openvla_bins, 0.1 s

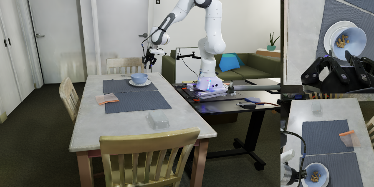R 63 -227 1695, -19 92 35, -89 -1 -46, 44. Camera 574, 0 -93 -37

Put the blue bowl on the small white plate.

128 128 128 128 128 128 127
